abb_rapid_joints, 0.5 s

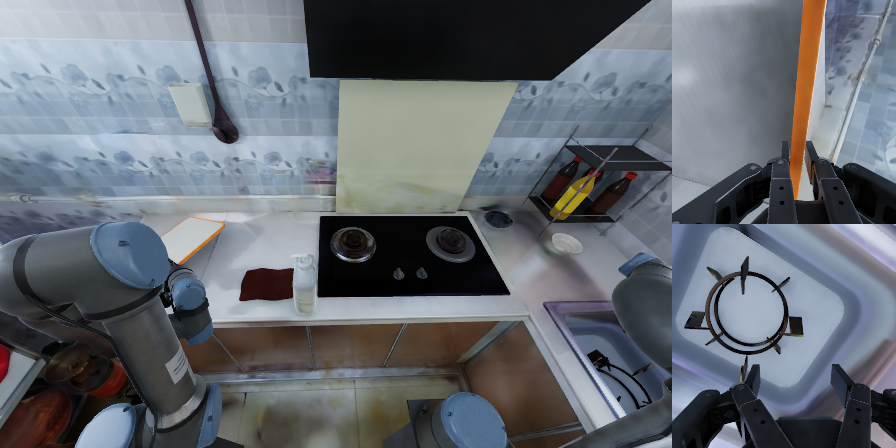R joints -152 -121 -84 -66 90 -184, 193 -1046 255, 0 0 -100, 86 51 0, 71. L joints -77 -113 -147 47 116 -118, 485 479 279, 64 60 -48, 21 47 86, 17. Camera -71 -68 1054, 70 -4 -71, -4 -100 2
T_ROB_R: MoveAbsJ [-152.4,-120.5,-83.7,-65.9,90.1,-184.0], vmax, fine, tool0;
T_ROB_R: g_MoveTo 70.9;
T_ROB_L: MoveAbsJ [-77.1,-113.4,-146.6,47.5,116.1,-117.9], vmax, fine, tool0;
T_ROB_L: g_MoveTo 17.2;

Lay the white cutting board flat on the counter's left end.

T_ROB_R: g_MoveTo 71.2;
T_ROB_L: MoveAbsJ [-75.7,-116.7,-147.7,45.5,111.5,-122.3], vmax, fine, tool0;
T_ROB_L: g_MoveTo 0.0;
